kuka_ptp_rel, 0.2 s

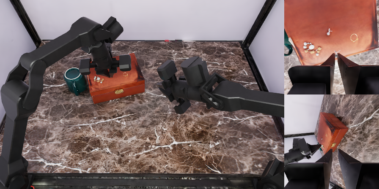R joints 48 90 58 -1 0 89, 307 -60 167, 55 62 -56, -37 -42 -83, 11. L joints -35 127 122 -75 0 -38, 386 133 130, 14 -10 -99, 5 -99 11, 4. Camera -121 0 721, 58 1 -82, 2 -100 0

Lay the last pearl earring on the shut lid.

R: GRIP(11.9)
L: PTP_REL {A1 0.29, A2 0.28, A3 0.31, A4 0.13, A5 0.03, A6 0.13}
L: GRIP(0.0)
